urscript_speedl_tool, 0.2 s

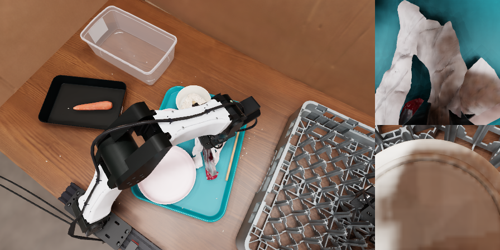R 494 667 35, 40 83 38, 67 2 -74, 86. L 69 737 252, -9 99 14, 89 2 45, 9. Camera 773, -1 93 37, 100 1 0

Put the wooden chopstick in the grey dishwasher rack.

speedl(in_tool([0.022, -0.002, -0.137, -0.01, -0.05, 0.01]), a=5) # right
rq_move(5) # right
speedl(in_tool([0.015, 0.016, -0.067, 0.02, 0.00, 0.00]), a=5) # left
rq_move(241) # left
